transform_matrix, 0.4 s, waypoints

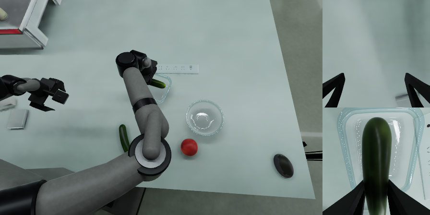R 549 -173 125, 1 0 -100, 100 -8 1, 30. L 336 173 140, -1 0 -100, -100 2 1, 89. Base. Camera 247 -377 758, 29 16 -94, 32 -95 -6
right matrix: 0.078 0.997 0.006 0.549 0.997 -0.078 0.004 -0.173 0.004 0.006 -1.000 0.125; gripper: 0.030
left matrix: -0.016 -1.000 -0.005 0.336 -1.000 0.016 -0.005 0.173 0.005 0.005 -1.000 0.140; gripper: 0.089
base: 0.000 0.000 0.000

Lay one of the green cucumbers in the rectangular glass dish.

right matrix: 0.065 0.998 -0.006 0.539 0.998 -0.065 0.004 -0.170 0.004 -0.006 -1.000 0.056; gripper: 0.024
left matrix: -0.015 -1.000 -0.005 0.336 -1.000 0.015 -0.004 0.173 0.004 0.005 -1.000 0.140
